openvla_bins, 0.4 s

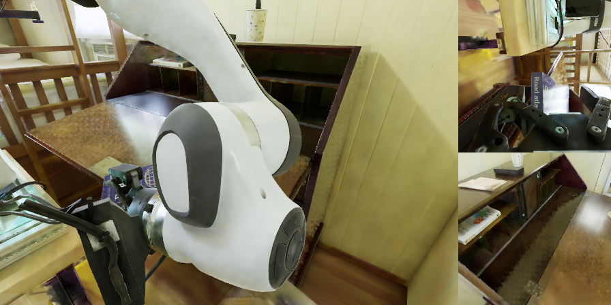R -206 97 414, -75 5 66, -23 -96 -19, 88. Camera 285, 1 -88 -47

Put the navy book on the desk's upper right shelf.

132 133 138 180 159 145 255
